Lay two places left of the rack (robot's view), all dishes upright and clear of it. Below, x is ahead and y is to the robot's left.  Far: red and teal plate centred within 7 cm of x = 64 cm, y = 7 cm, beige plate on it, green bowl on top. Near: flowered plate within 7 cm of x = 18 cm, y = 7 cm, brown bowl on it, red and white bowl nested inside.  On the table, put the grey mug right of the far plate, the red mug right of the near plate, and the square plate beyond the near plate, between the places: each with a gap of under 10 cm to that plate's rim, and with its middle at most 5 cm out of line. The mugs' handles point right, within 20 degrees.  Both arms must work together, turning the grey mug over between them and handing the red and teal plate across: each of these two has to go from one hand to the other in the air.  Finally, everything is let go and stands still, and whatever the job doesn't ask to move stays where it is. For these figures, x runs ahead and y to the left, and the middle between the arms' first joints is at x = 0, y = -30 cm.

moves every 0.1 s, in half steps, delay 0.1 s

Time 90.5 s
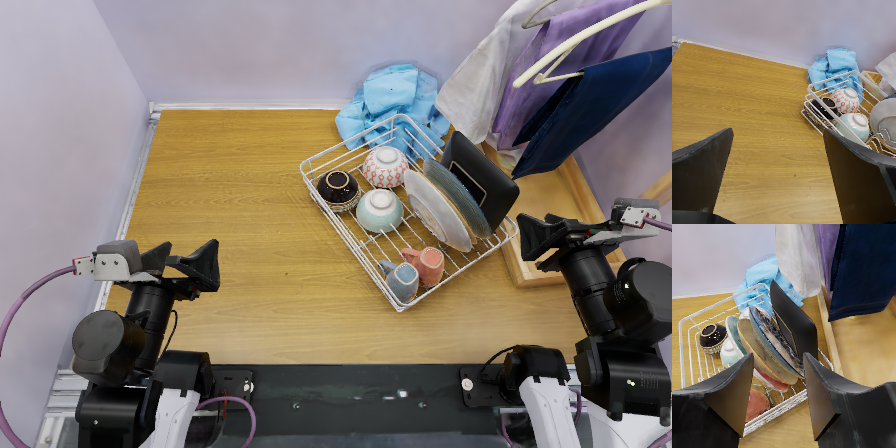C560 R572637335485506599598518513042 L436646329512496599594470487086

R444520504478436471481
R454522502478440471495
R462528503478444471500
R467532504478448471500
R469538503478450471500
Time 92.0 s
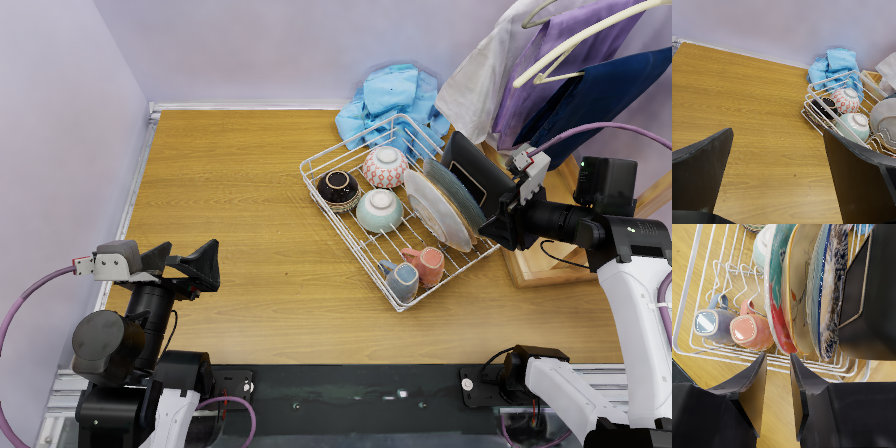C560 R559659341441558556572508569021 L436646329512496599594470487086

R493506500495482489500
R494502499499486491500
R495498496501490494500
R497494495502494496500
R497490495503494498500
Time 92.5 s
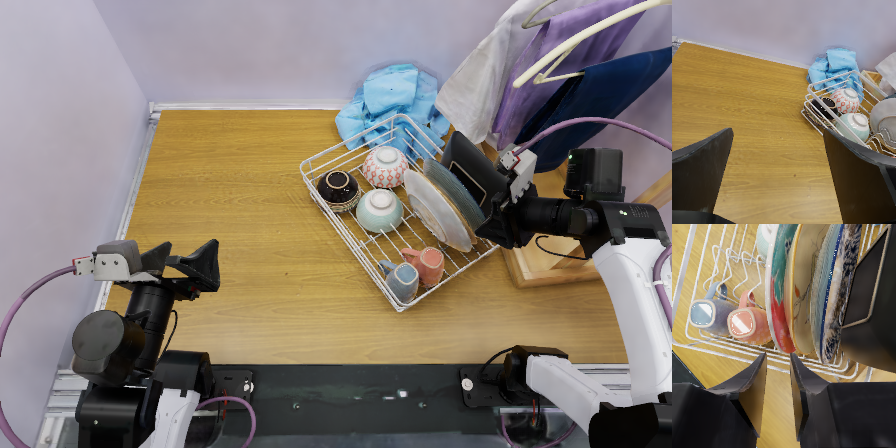C560 R559662342440563550568508573021 L436646329512496599594470487086

R495490496503494498500
R495490496503494498500
R495490496
R496492498
R499496498
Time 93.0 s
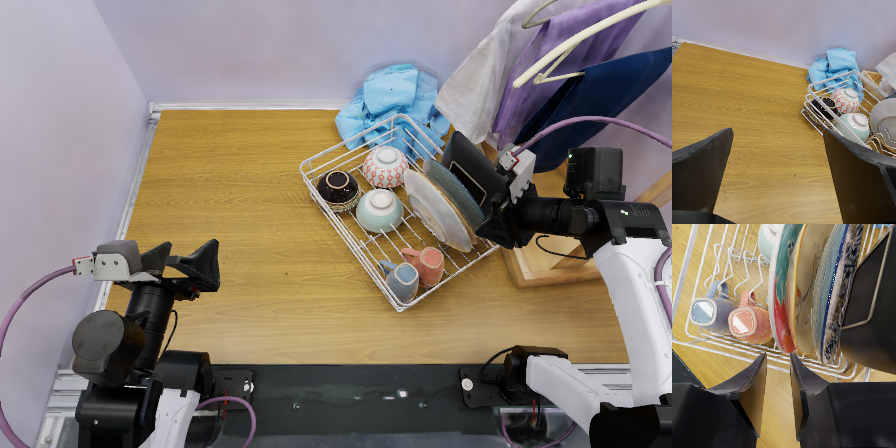C560 R559661341440563549567506574021 L436646329512496599594470487086

hold
hold
hold
R487504506
R476510510499498503500
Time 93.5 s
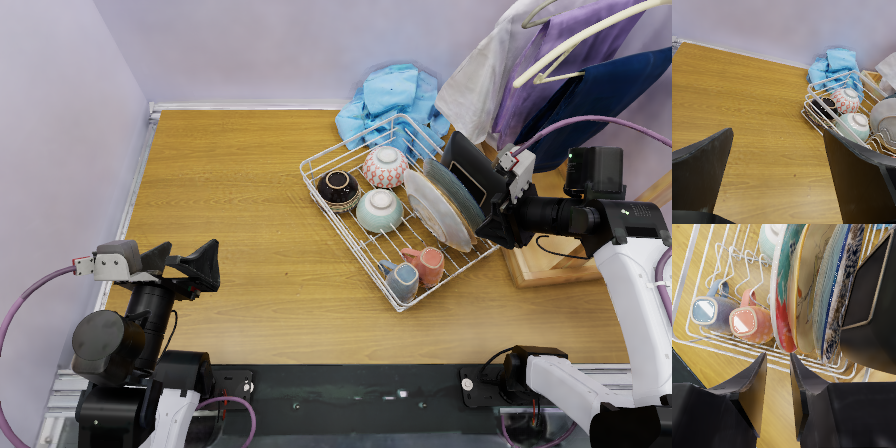C560 R558661341440563548566506575021 L436646329512496599594470487086

R465516519
R465524531
R470536535498508501500
R476544534496510500500
R482540532497510502500
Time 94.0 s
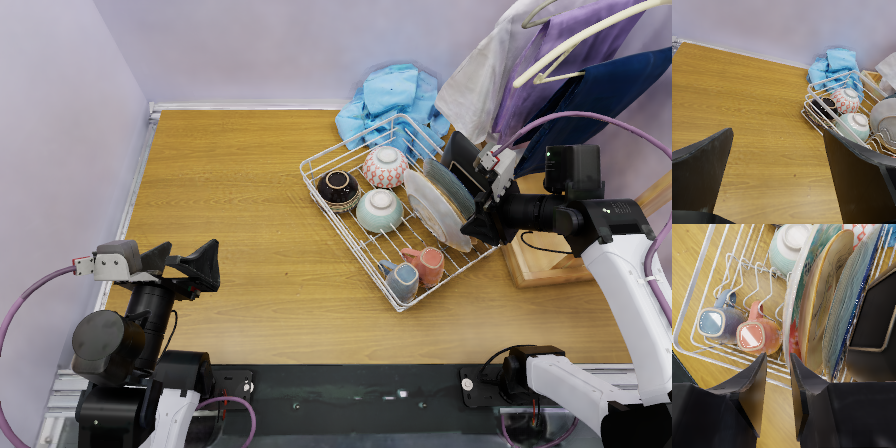C560 R551662343437563546562505578021 L436646329512496599594470487086

R491528527498510501500
R491526524498510501500
R491526520498508501500
R490528518497508502500
R492532517497508502500
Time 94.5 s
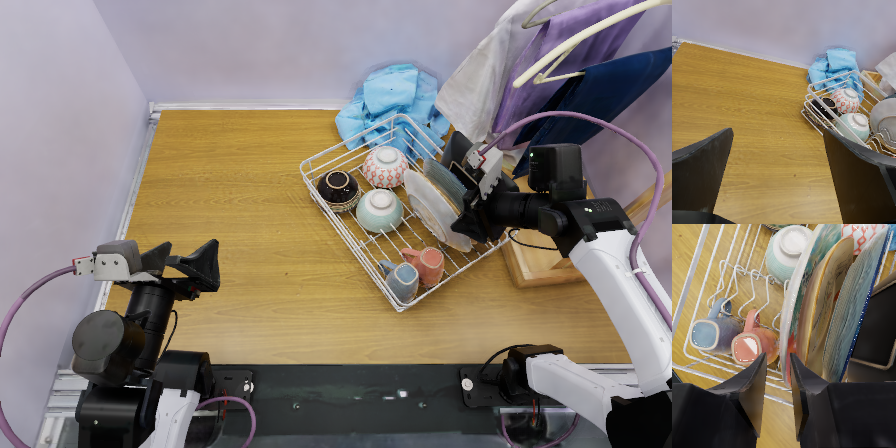C560 R549665346438563547563504577021 L436646329512496599594470487086

R492530517497508502500
R491528515497508502500
R494524513497506502500
R497522511497506502500
R501520509497506502500
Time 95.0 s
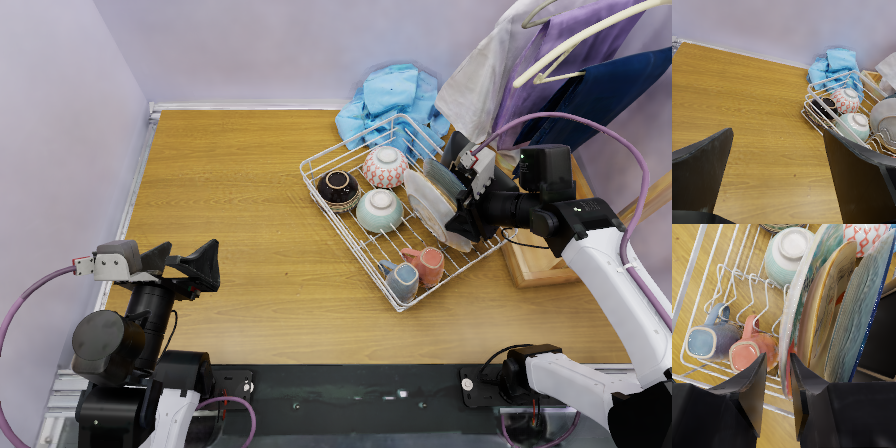C560 R547667348438563547563505577021 L436646329512496599594470487086

R500520507497506502500
R500520504496506500500
R500520504496506500500
R502516503496506500500
R500508504
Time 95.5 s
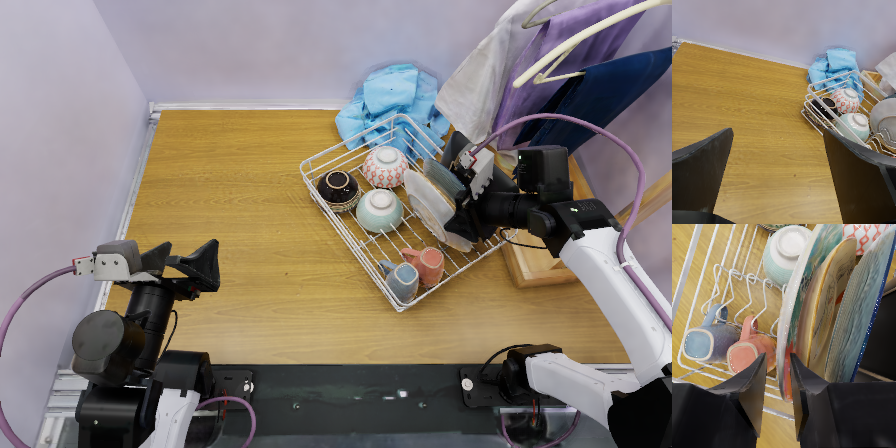C560 R547669348438563547565506576021 L436646329512496599594470487086

hold
hold
hold
hold
hold
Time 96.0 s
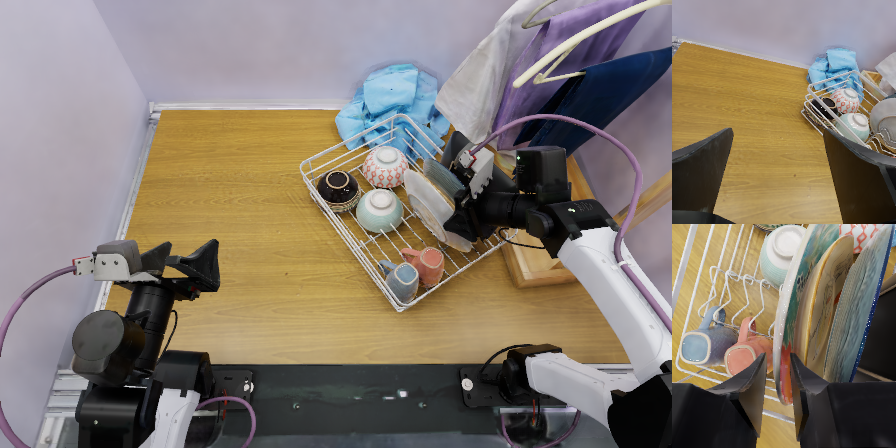C560 R547669349439563548566506575021 L436646329512496599594470487086

hold
R501502497500498500479
R501502497500500500479
R501502497500500500488
R502502499502498499494
R502502499502498499494
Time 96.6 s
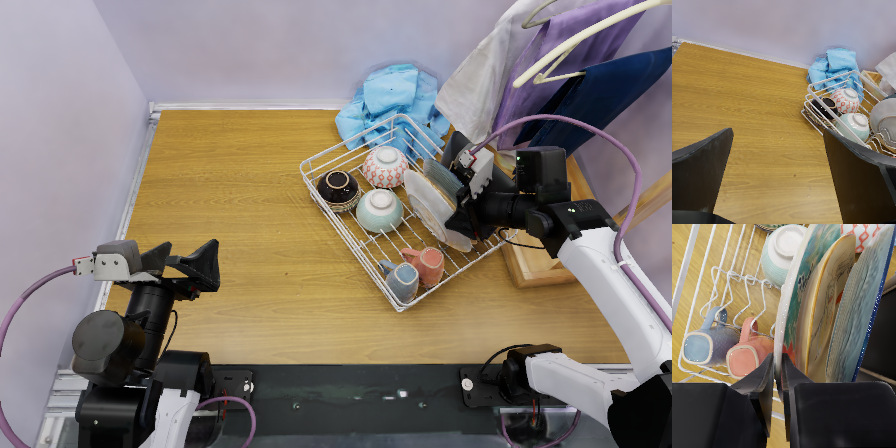C560 R547669349439563548566507575007 L436646329512496599594470487086

R502502499502498499494
R514496508497498507494 L509498506491502489495
R526490515492498514494 L519498512481504477495
R532480518488498519494 L528496518472506466492
R535470523487500520494 L529488517469506461495
R522450512491498512494 L524482516469502458492
R510432505495500508494 L529480513471504457494
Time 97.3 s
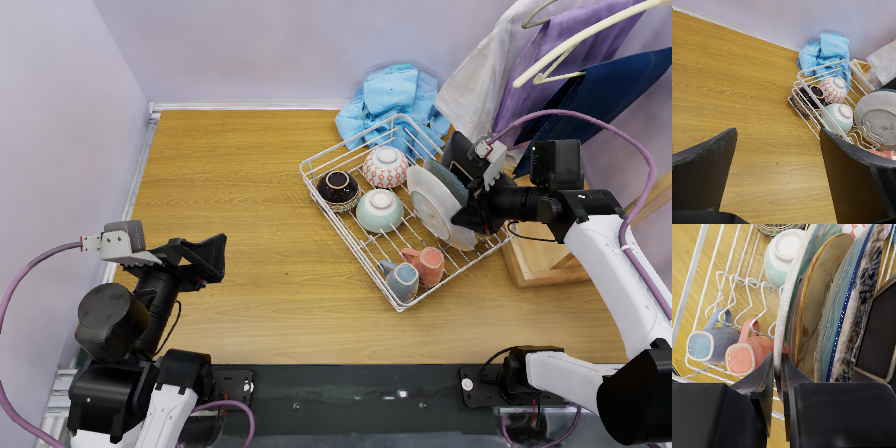C560 R550668351432559544564518574007 L441647332517509598589456489078

R498410497 L531482512470506455491
R490388492506500501494 L535484511470508455494
R477370493511500503494 L537484510472508454491
R465358496517500504494 L540482508473510456495
R467374504520500506494 L533482503481508465500
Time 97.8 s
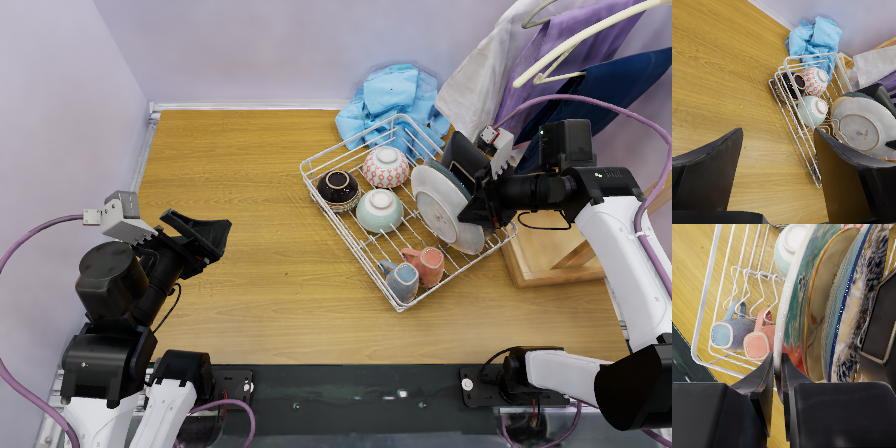C560 R550659348434565538565524572007 L445646336522525594576435500066

R455394492526492508494 L528478504483506468495
R442412479529486508494 L525478503484506470495
R430416466531478509494 L526476505484506470500
R418400459541476505494 L528478507480506468494
R415390458543478504494 L530480507479508466494
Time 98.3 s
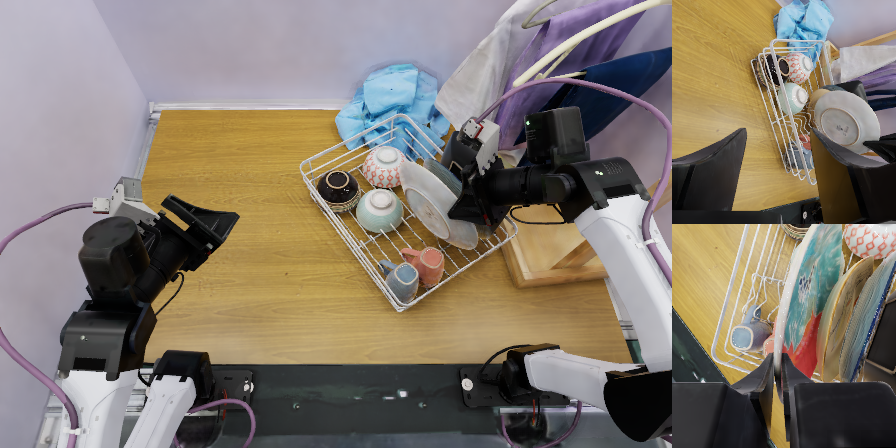C560 R543652344435566537561516578007 L450646338529534590564423508059

R419392468541480505494 L528478504481508469500
R416386474543482504494 L529476505482508467494
R421384483548488501494 L532476506480508463495
R441388499548494501494 L528474504484506470500
R442390517556494503494 L529474505480508468495
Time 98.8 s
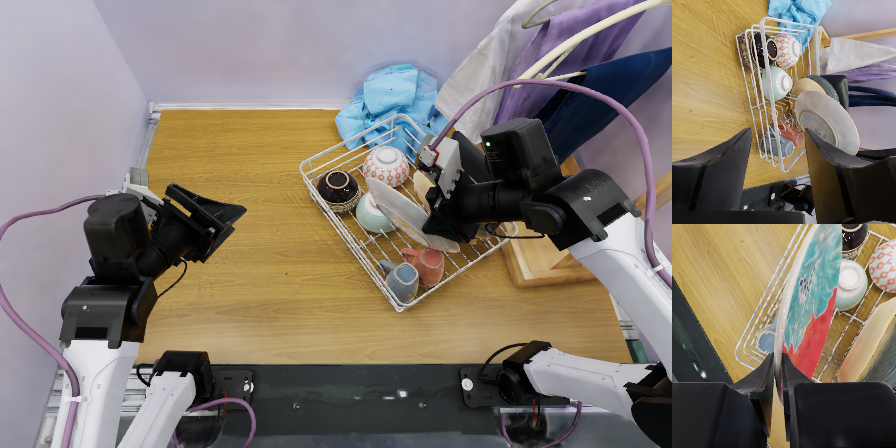C560 R528646332435568534546500589007 L454646340538541583550415519050

R443400533559492504494 L532472506478508464495
R439412547565488502494 L536472509475510459491
R429412553570480504494 L537474510471508457494
R427406564575476508494 L530476503479508466500
R424404568579472510494 L521474496490506476500
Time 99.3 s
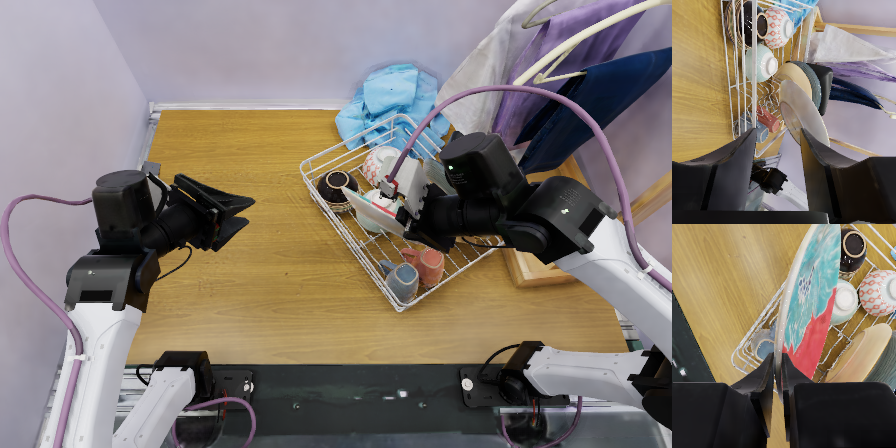C560 R520646330439571536533481593006 L459646343549547574533412534041

R426410571579470510494 L513470490501504486500
R428420570578468508494 L506470491504504491500
R430426569575468508494 L505472492506502494500
R431426571575466508494 L503474493507502496500
R432424572575464510494 L503476493505502497500
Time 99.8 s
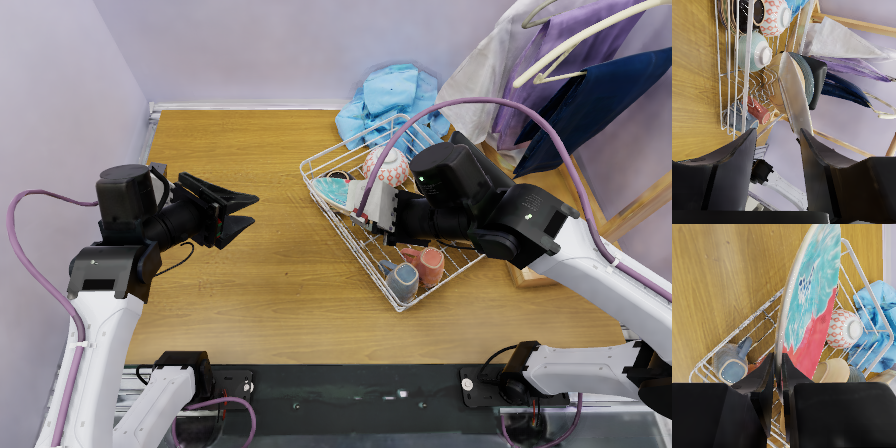C560 R512649335438568539509456590006 L460645343553547571527411538041

R433420574577462514494 L504484495
R436420575577460514494 L501492497
R435418578578460516494
R436418579577458518494 L500504500
R439418584577458518494 L500504500
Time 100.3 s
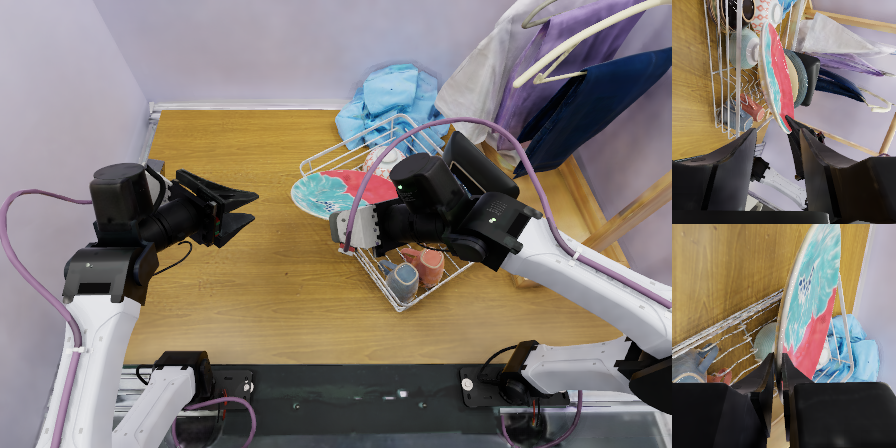C560 R507657341435566538483439577006 L461642343554544572526410535041

R441414583575458519494
R442406581572462521494
R441398572570464525494
R444390565564470528494
R447386559560474529494
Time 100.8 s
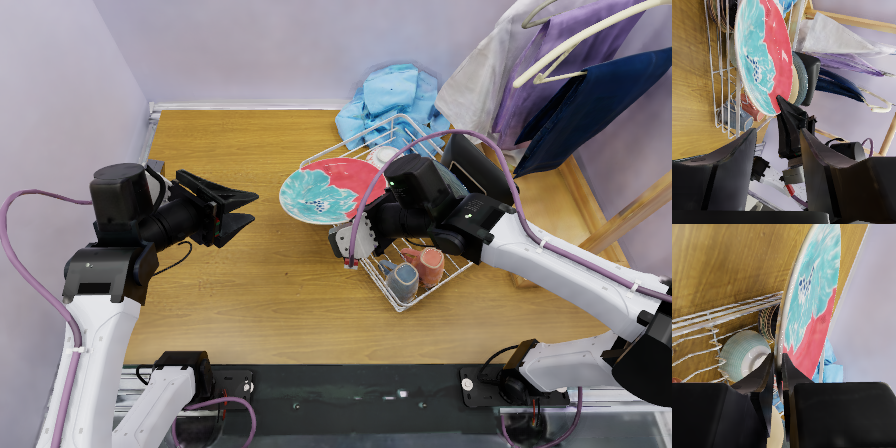C560 R504664349432565535463429560006 L461642343554544572526410535041

R449384555556478529494
R451386554553480529494
R455388553551482530494
R457392552550484528494
R459390551548486529494
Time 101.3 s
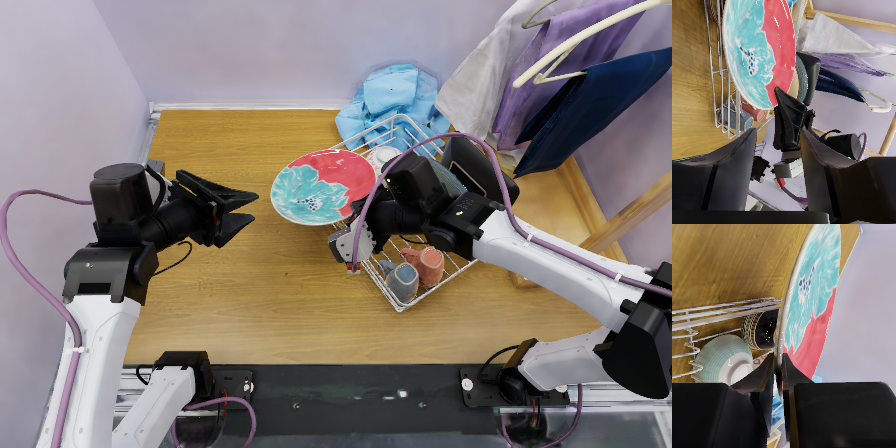C560 R501666352430563533455425548006 L461642343554544572526410535041

R460386546545488531494
R461382543542490533494
R463378539540492534494
R465378538540494534494
R465378538537494534494
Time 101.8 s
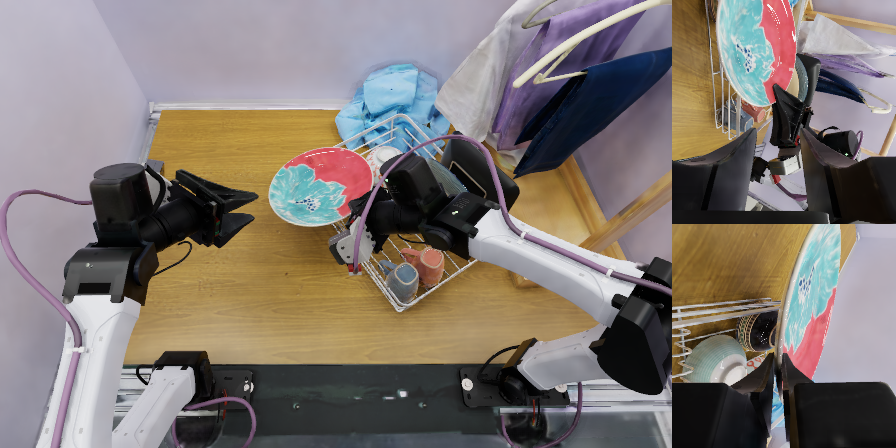C560 R501667354429563533453423544006 L461642343553544572526410536041

R466380537537494534494
R466382537534496533494
R469386533533498531494
R471394529529498529494
R475406525527498525494
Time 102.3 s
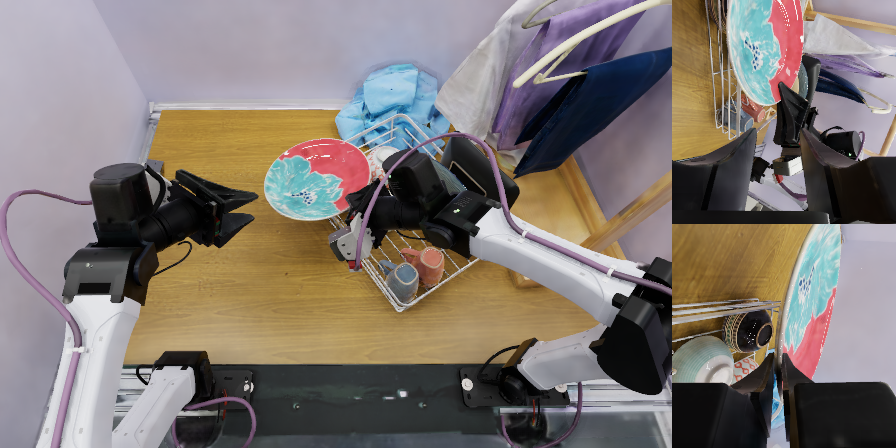C560 R499663356426558535455419539006 L461642343553544572526410536041

R483424518523500521494
R488446512517500516494
R494466509509502511494
R497486507505502504494
R498500504
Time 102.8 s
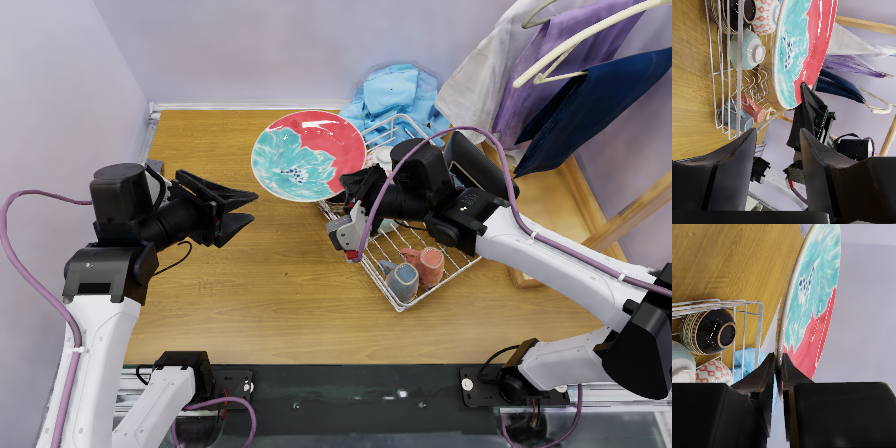C560 R496652359420545540464411529006 L461642343553544572526410536041

R501506502
R501508502
R501508502
R501508502 L512512519503500493500
R501508502 L526524538507498489500
R501508502 L536530555507498489500
R501506502 L543520563509498492500
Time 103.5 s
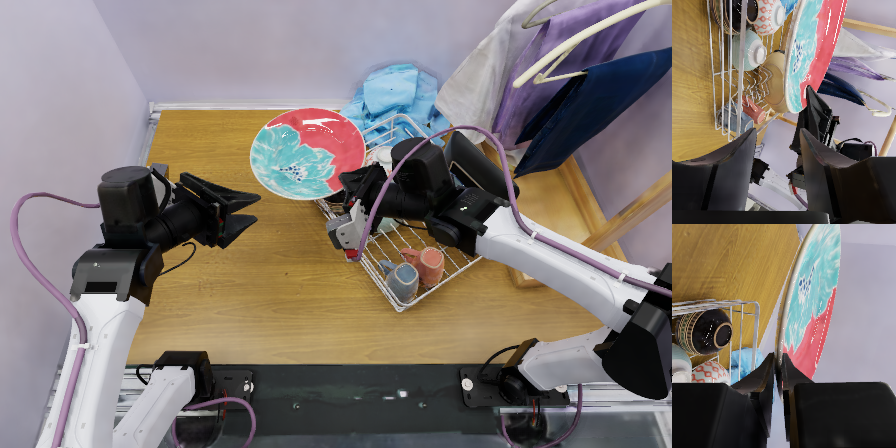C560 R496652359420545540464411528006 L462646344554544571524410537041

R501506502 L535502565511498495500
R500506500 L523490552512496497500
R500506500 L517490543512496497500
R499506498 L518492536511496498500
R499506498 L520498532509498499500
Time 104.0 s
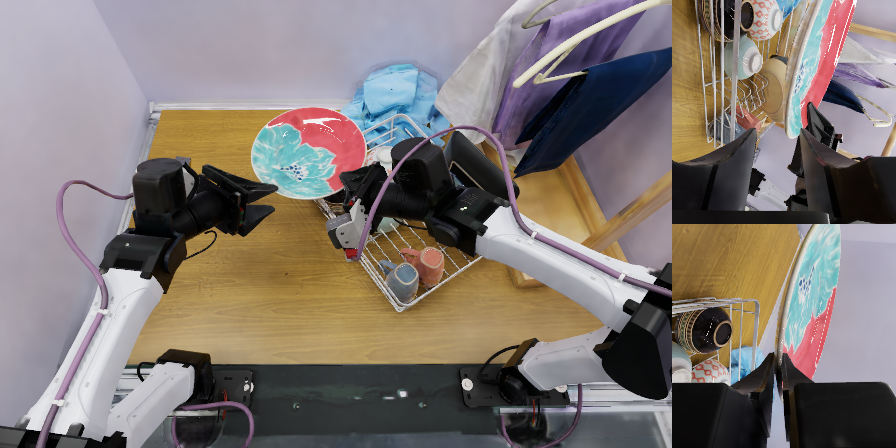C560 R496652359420545541464411528006 L468650353555543572522410537041

R499506498 L514500527507500500500
R500506500 L511500521507500500500
R500506500 L511498521506500499500
R500506500 L513500520
R500506500 L515502521
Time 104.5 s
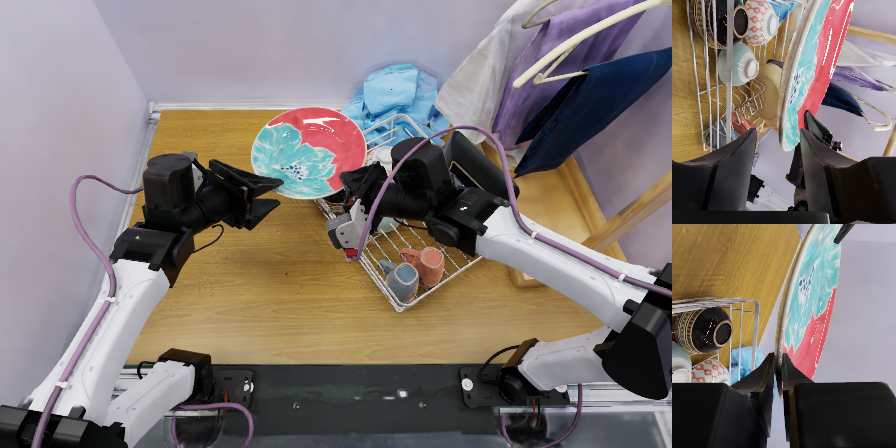C560 R496652359421545541464411528006 L470651356555541573522409535041

R500506500 L515502521
R499506498 L512500516
R499506498 L510496513
R500504500 L508494509
R502502499 L507494507
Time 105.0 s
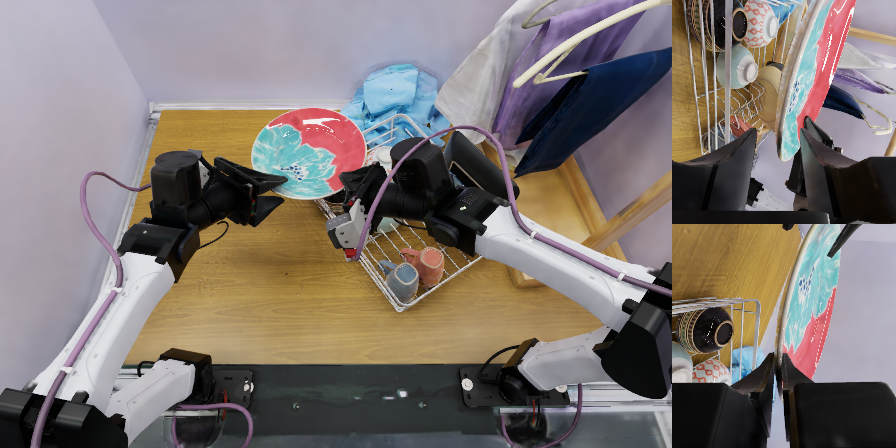C560 R496652359421545541464411529006 L471652358555541573522409535041

R500502500 L507496507
L506496506
L506496506
L502498503
hold
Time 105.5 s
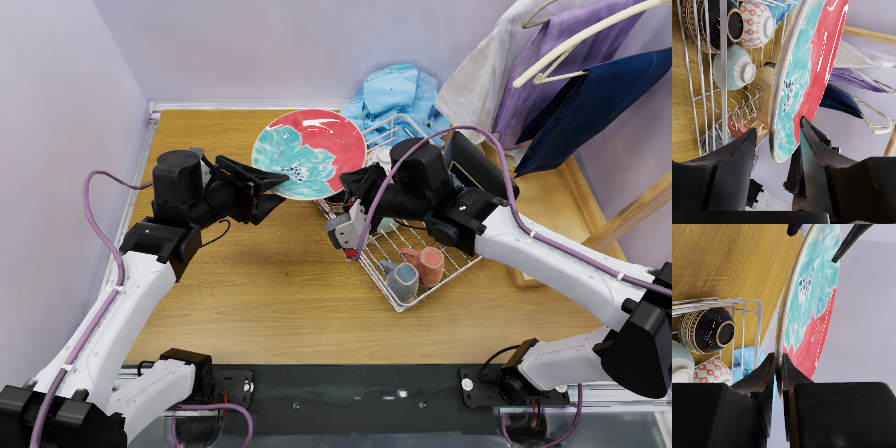C560 R496653359421546540464412529006 L472651359555540573522408534041

hold
hold
hold
hold
L500502500498498501460
L500502500498498501460
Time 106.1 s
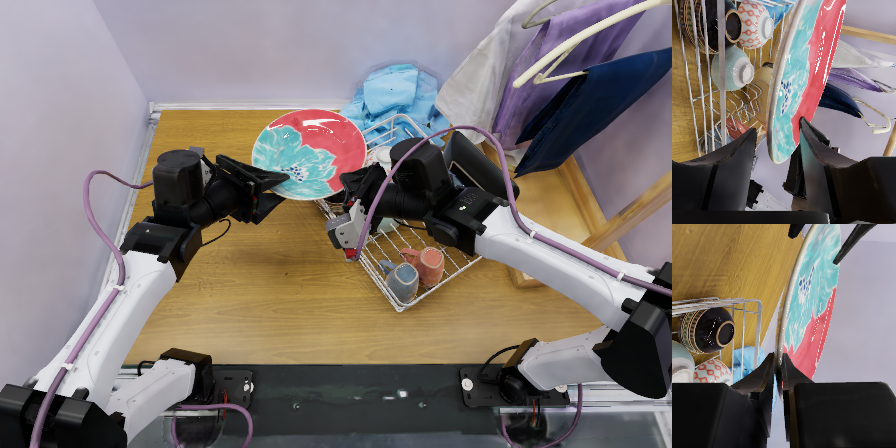C560 R496653359421546540464412529006 L472651359555540573522408533035

L500502500498500501473
R501504497 L502492499502500499495
R501504497 L502492499502500499495
R501502497 L502492499502500499495
L502492499
R501504497 L502492499
R501504497 L502494499
R501502497 L502492499
L502494499
R501502497 L502494499
L502494499
R501504497 L502492499
L502494499
L502494499
L502494499
L502494499
L502494499
L500494500
L500494500
L502494499
L502494499
L500494500
L500494500
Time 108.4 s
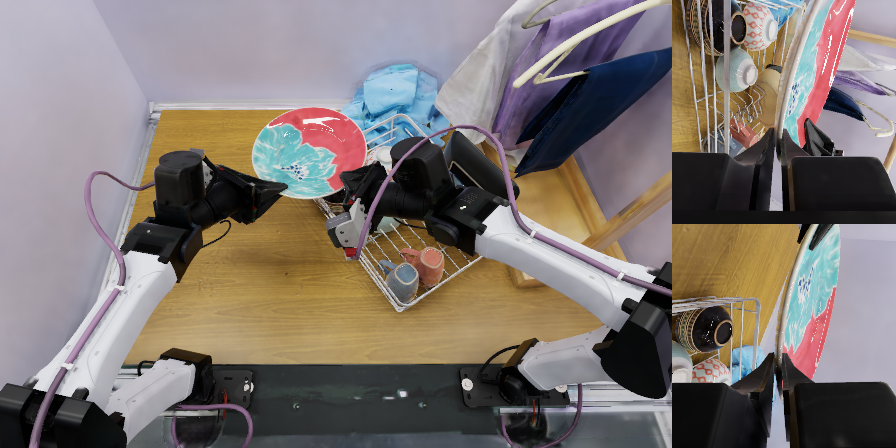C560 R496652360421545541464411529007 L472652359554541574522409535006

L500494500
L502494499
L502494499
L500494500
L500494500
L501494502
L503494501
L501494502
L501494502
R500500500498500501520 L501494502
R500500500498500501520 L501494502
R500502500498500501518 L501494502
R502518496494500494500 L500492504507502503495
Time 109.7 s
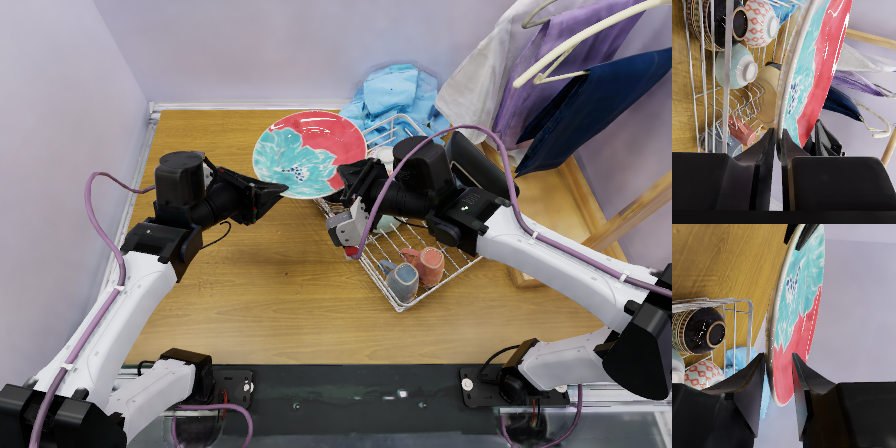C560 R496650360419542542466410526025 L472652358555542572520409538006

R502522496494500494500 L499494506508502505495
R502522496494500494500 L499494506508502505495
R503522498494500494500 L499494506508502505495
R526508484494500494500 L499494506508502505495
R547492469494502494500 L499494506508502505495
R568478454494500494500 L499494506506500501495
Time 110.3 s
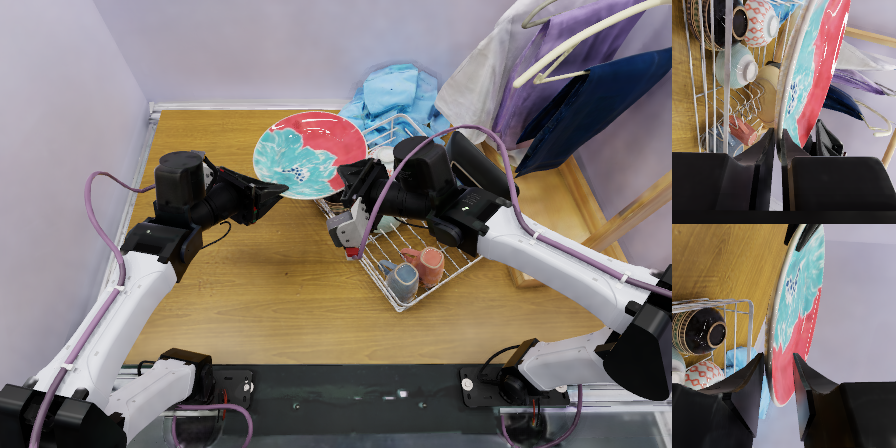C560 R496650359419543541466410527026 L472652358555542572521409536006

R561478462495502496500 L499492506
R560488472487508498500 L476504526502488499495
R556512480477514498500 L455516544500480500495
R562542483465518493500 L436522560499474498495
R563556485455522495500 L425524572502468499495
